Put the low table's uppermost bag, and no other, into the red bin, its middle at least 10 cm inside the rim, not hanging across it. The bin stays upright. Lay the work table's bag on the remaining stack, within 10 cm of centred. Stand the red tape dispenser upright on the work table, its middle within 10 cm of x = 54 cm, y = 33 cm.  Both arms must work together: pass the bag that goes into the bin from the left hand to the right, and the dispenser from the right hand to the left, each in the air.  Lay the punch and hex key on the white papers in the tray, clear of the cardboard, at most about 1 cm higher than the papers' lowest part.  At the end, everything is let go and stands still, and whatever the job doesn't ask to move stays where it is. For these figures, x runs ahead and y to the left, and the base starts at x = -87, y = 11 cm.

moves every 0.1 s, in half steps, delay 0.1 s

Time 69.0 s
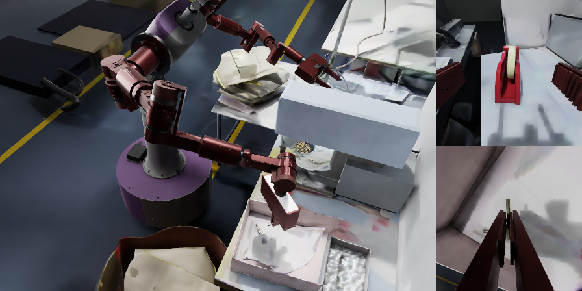C543 R547755420501600500536500407003e460652428 L631725591574530440437500422092e551724721 E500543

R498546501
R500524500
R501512502
R501508502
hold
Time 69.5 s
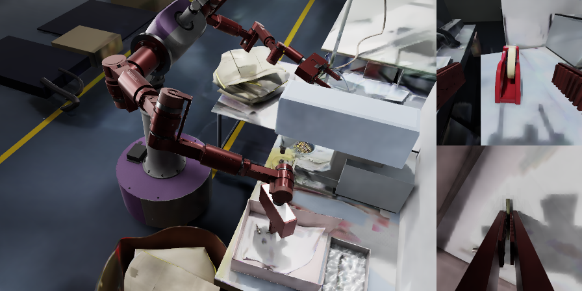C543 R546764421501600501536500407003e462657428 L631725591574530440437500422092e551724721 E500543

hold
hold
R500500500500500500514
R500500500500500500512
hold
hold
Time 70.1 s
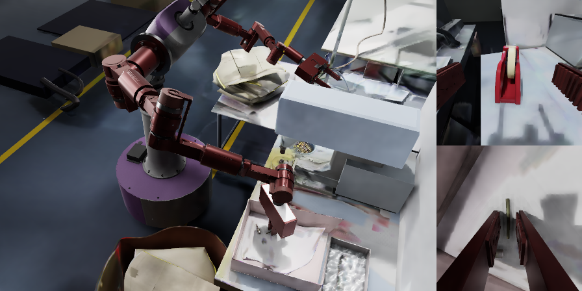C543 R546764421501600501536500407015e462656428 L631725591574530440437500422092e551724721 E500543

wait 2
R500486500
R500470500
R498438501500502500500
R498410501501502497500
R477400501503516481500
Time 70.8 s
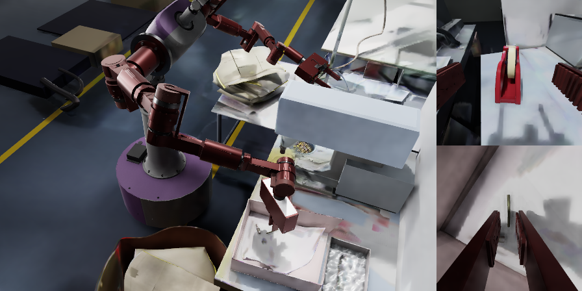C543 R546755421501600500536500407015e458652428 L631725591574530440438500422092e551724722 E500543

R452400504507528467500
R441410501507530463500
R437422498507534463500
R454448498507524474500
R471466498504514483500
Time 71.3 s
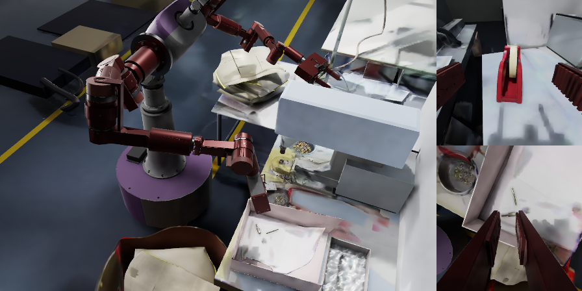C543 R534731422529596503511499401015e426643419 L632725591575530441438500422092e551724722 E500543

R487484499501506491500
R497496499
hold
hold
hold
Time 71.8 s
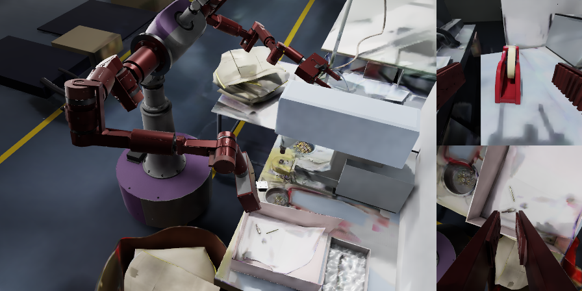C543 R531729422534594502506500400015e415644419 L631725591574530440437500422092e551724721 E500543

hold
hold
hold
hold
hold
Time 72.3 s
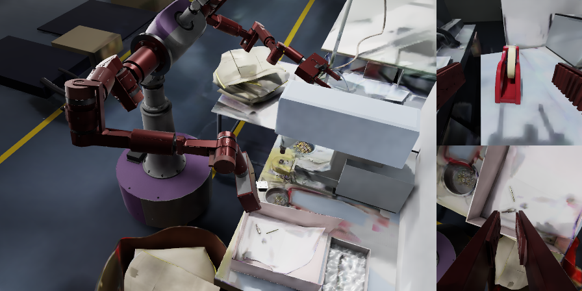C543 R531729422534594502506500400015e416644419 L631725591574530440437500422092e551724721 E500543

hold
hold
hold
hold
hold
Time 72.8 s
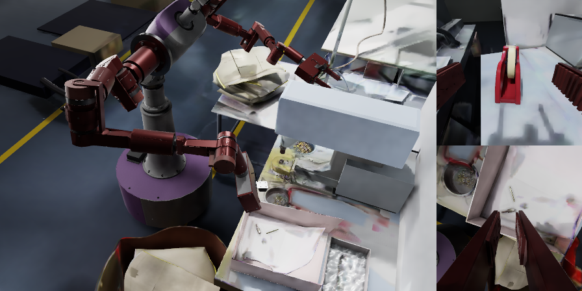C543 R531729422534594502506500400015e416644419 L631725591574530440437500422092e551724721 E500543

done
